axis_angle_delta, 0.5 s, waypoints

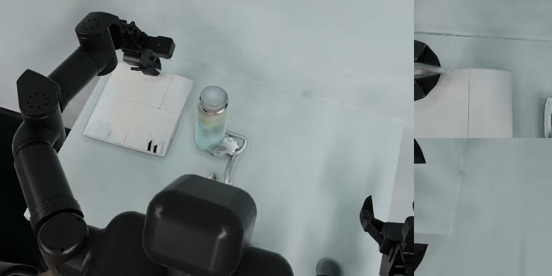R 369 -347 957, 94 22 -25, 23 -97 2, 94. L 651 334 816, 29 -21 -93, -95 0 -30, 9. Camera -218 -100 2011, 49 16 -86, 30 -95 0

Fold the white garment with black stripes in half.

left position: 0.0 0.0 0.0; rotation: 0.04 -0.99 -0.15 0.6; gripper: 3.0
